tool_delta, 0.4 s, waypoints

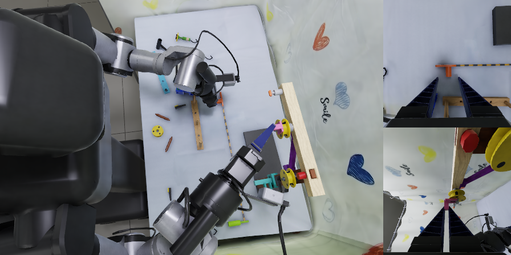R 175 515 143, 71 -1 71, 1 100 0, 11. L 92 918 386, 40 91 6, 14 0 -99, 53. Camera 970, 0 96 27, 100 0 0

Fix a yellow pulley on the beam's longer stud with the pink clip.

R499508500500500500489 L500500500500500500499
